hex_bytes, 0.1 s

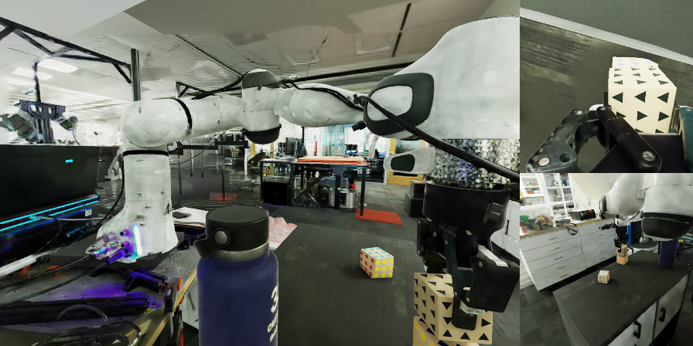R 254 206 259, -1 100 2, -23 1 -97, 57. Camera 669, 0 11 99, 100 0 0

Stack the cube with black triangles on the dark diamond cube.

7FF7FF80C800800800CD9
